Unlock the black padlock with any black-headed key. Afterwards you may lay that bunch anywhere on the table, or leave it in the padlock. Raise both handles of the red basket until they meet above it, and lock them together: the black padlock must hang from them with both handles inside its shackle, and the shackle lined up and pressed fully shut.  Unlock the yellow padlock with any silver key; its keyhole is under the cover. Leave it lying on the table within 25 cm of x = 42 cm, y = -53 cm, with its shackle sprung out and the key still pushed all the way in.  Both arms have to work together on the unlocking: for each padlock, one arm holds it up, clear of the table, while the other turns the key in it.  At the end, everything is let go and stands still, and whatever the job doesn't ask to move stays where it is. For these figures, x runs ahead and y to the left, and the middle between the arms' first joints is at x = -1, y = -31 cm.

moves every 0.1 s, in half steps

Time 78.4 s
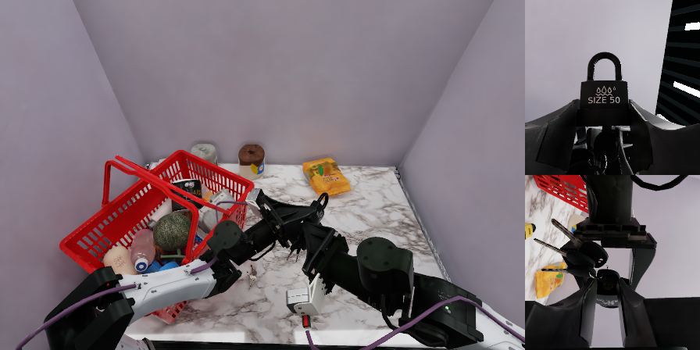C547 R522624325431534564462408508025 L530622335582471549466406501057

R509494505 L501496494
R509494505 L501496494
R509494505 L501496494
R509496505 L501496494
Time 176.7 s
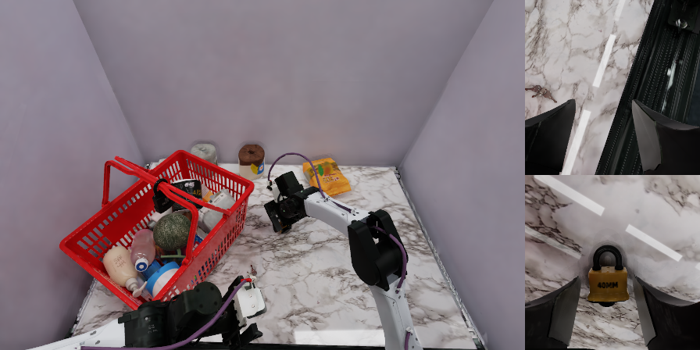C547 R519705385475588541585500552061 L499672297583548528532500405068

R500494502500502500464
R500494502500502500474
R500494502500500500483
R500494502500500500483
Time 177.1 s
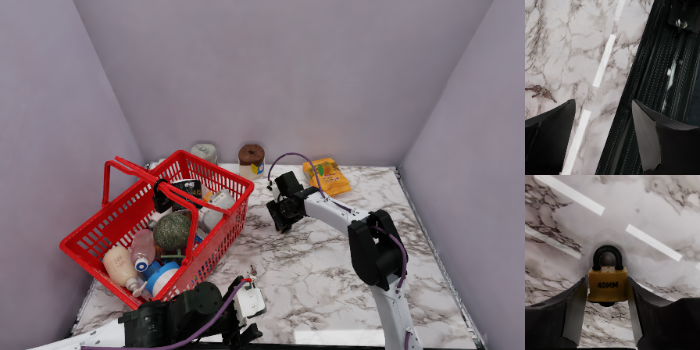C547 R519705384475588541585500552048 L499672297583548528532500405068

R500494502500500500483
R498494504
R498494504
R497496506
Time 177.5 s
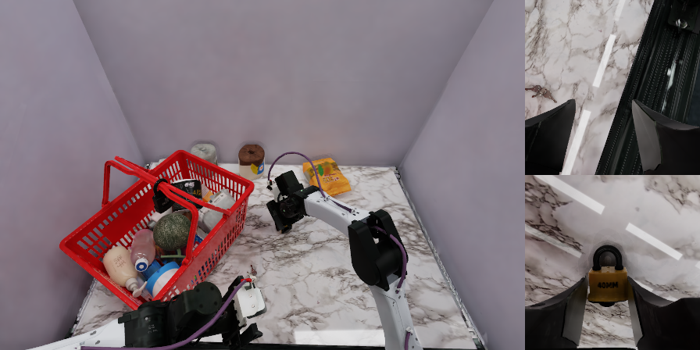C547 R520705384475588541585500552048 L499672297583548528532500405068

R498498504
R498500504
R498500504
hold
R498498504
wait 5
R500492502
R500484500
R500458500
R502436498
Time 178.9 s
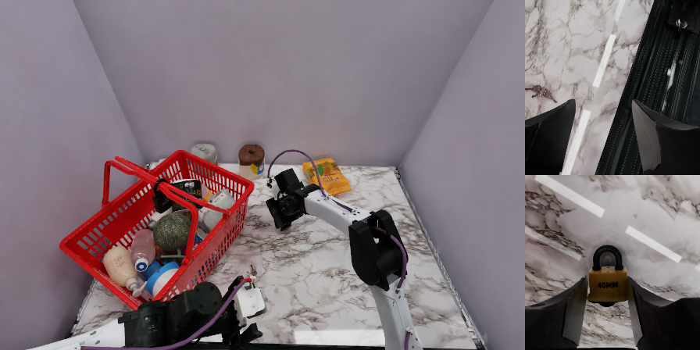C547 R519702386475587542585500552048 L499672297583548528532500405068

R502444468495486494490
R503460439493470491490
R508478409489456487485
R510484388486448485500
